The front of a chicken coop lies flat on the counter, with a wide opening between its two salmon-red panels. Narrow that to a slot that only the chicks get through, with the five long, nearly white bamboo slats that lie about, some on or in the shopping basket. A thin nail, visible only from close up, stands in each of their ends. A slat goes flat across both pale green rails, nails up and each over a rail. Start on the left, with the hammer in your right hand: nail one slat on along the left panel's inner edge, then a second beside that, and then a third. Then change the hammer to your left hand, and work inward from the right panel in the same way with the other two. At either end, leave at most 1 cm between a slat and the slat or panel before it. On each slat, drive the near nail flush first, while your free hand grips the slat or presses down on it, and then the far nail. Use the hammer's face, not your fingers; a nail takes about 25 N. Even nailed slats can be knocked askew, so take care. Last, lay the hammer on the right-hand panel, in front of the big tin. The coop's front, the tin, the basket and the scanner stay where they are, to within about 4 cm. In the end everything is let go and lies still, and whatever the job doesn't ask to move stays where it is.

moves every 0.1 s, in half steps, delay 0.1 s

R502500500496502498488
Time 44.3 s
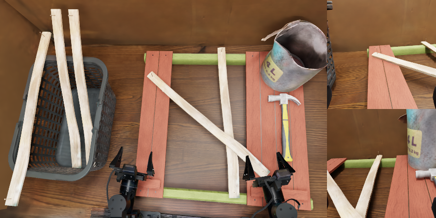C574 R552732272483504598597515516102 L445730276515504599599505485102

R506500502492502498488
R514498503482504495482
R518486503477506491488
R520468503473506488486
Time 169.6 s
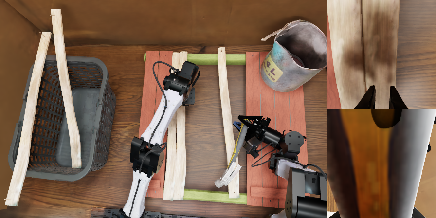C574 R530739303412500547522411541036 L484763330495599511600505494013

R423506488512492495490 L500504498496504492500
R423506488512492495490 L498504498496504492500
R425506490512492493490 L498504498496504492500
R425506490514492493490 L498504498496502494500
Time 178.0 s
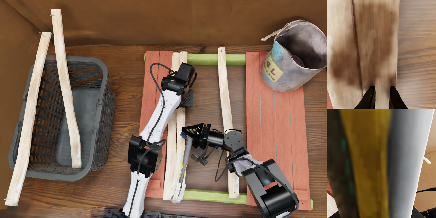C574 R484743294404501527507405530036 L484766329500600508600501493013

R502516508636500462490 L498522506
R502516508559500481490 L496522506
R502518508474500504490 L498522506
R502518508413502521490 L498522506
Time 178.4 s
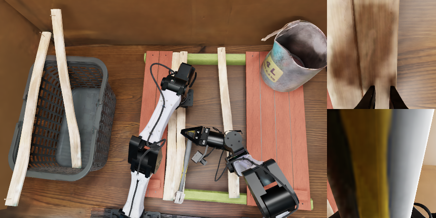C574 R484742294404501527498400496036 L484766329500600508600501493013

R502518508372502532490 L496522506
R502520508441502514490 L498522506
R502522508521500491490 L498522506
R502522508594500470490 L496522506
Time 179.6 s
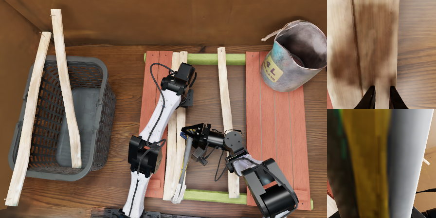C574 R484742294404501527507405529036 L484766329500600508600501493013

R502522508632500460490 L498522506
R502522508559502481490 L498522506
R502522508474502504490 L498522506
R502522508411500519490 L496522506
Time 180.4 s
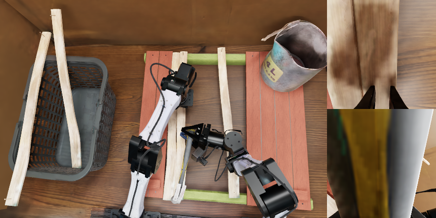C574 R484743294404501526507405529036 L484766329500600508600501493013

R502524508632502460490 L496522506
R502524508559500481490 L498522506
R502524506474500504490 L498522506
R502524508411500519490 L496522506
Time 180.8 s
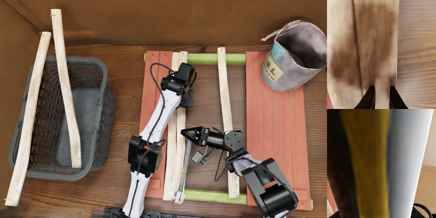C574 R484743294404501526498400495036 L484766329500600508600501493013

R502524508370502532490 L496522506
R502522508439502512490 L498522506
R502524508519502491490 L498522506
R502524508594502470490 L496522506
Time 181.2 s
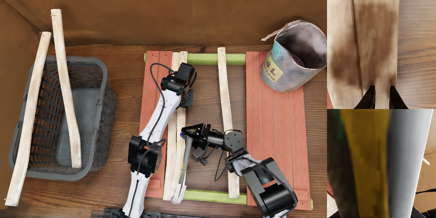C574 R484743294404500526507404529036 L484766329500600508600501493013

R502524508632502460490 L498522506
R502524508559500481490 L498522506
R502524506472500504490 L498522506
R502524508413502519490 L498522506
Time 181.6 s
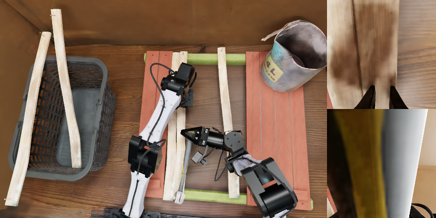C574 R484743294403501526498400496036 L484766329500600508600501493013

R502524508372502530490 L496522506
R502522508441502512490 L498522506
R502524508521502491490 L498522506
R502524508594502470490 L498522506
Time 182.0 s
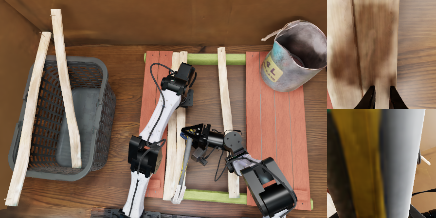C574 R484743294403501526507405529036 L484766329500600508600501493013

R502524508634502460490 L496522506
R502526508559502481490 L496522506
R502526508472500504490 L498522506
R504526508458502506490 L498520506
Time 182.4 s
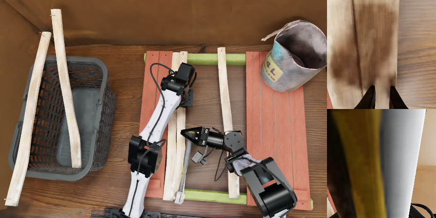C574 R484743294403500526499400496036 L484766329500600508600500493013

R504524508464502504490 L498522506
R504522508478502501490 L496522506
R504522508488502499490 L496522506
R504522508490502499490 L498522506
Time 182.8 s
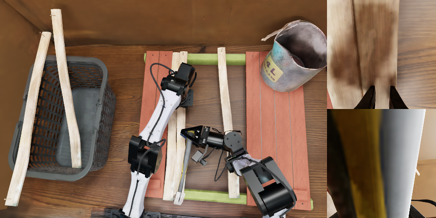C574 R484744294403500526502400508036 L484766329500600508600500493013

R504522508492502498490 L498522506
R502520508494502498490 L498522506
R502512506 L498522506
R500504506 L496522506
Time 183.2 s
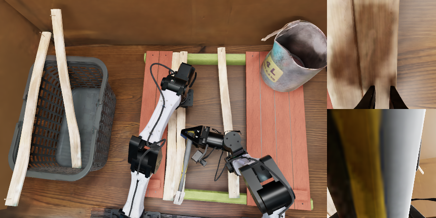C574 R484746294403502526501401512036 L484766329500600508600500493013

R500500504 L498522506
R500500504 L498522506
L496522506
L498522506
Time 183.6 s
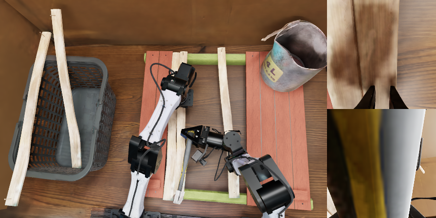C574 R484747295404502527501401512036 L484766329500600508600500493013

L498520506
L496522506
R502500504488500503490 L498522506
R504500508476500505490 L498522506
R504500506443500515490 L498522506
R504500504415500523490 L496522506
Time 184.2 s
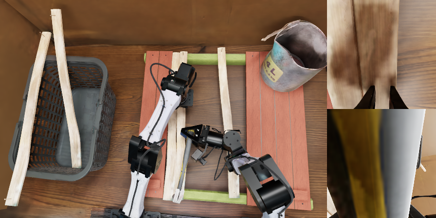C574 R484746296404502527504402520036 L484766329500600508600500493013

R502502500474498506490 L496522506
R502500498545498487490 L496522506
R502502498608498470490 L498522506
R500502496642496460490 L498522506
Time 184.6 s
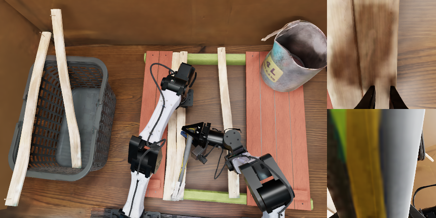C574 R484747296404502528503402520036 L484766329500600508600500493013

R500502494565498482490 L496522506
R500502494478498505490 L496522506
R500502496425498520490 L496522506
R500502496382500533490 L498522506
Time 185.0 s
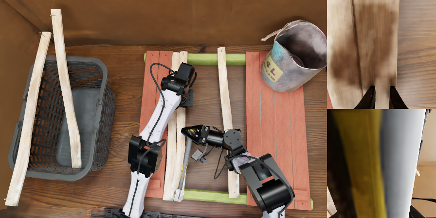C574 R484747296404503527500400509036 L484766329500600508600500493013

R500500496447498515490 L498522506
R500498496528498492490 L498522506
R502498496601498472490 L496522506
R502498496640496462490 L496522506
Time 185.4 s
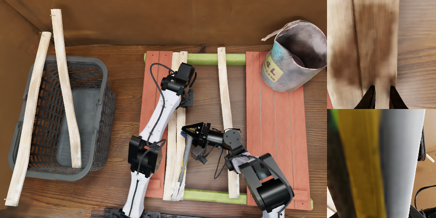C574 R484747296404503527503402520036 L484766329500600509600500493013

R502498494565498482490 L496522506
R502498494480498507490 L498522506
R502500496425500520490 L498522506
R502502496382500533490 L498522506
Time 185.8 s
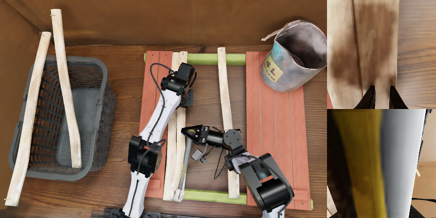C574 R484747296404502527500400508036 L484766329500600509600500493013

R502502496447500515490 L498522506
R502502496526498492490 L496522506
R502502496599498472490 L498522506
R502502496638498462490 L498522506
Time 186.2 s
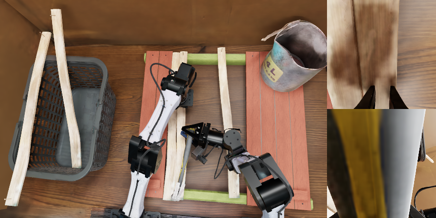C574 R484747296404502527503402519036 L484766329500600509600500493013

R502502496563498482490 L498522506
R502502494478498505490 L498522506
R502502496423500521490 L496522506
R502504496380500533490 L496522506
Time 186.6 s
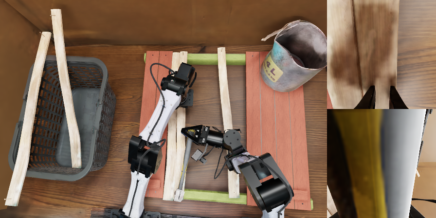C574 R484747296404502527500400508036 L484766329500600509600500493013

R502504496447500515490 L496522506
R502502496526500492490 L498522506
R502502496599498472490 L496522506
R502502496638498462490 L498522506
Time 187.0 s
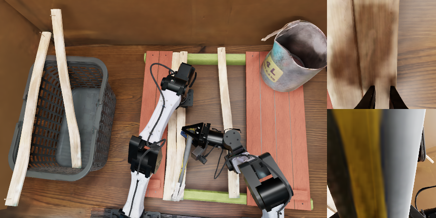C574 R484748296404502527503402519036 L484766329500600509600500493013

R502504496563498482490 L498522506
R502502496478500505490 L498522506
R502502496421500521490 L498522506
R502504496380500533490 L496522506
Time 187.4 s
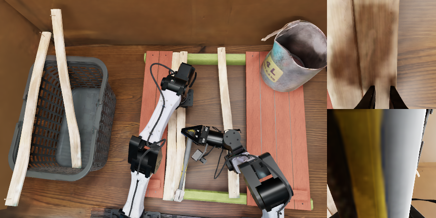C574 R484748296404502527500400508036 L484766329500600509600500493013

R502504496445500515490 L498522506
R502504496526500492490 L498522506
R502502496599498472490 L496522506
R502504496638498462490 L496522506
